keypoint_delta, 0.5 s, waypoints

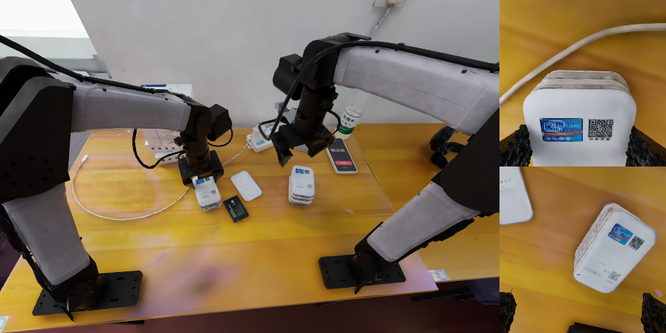R 142 389 345, 1 100 -2, 93 -1 38, 85. L -106 511 341, 0 100 -1, 92 0 38, 63. Camera 553, 4 78 62, 100 -6 0

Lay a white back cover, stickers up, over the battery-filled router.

R500500500497500499505500503 L500503500495500497504500501
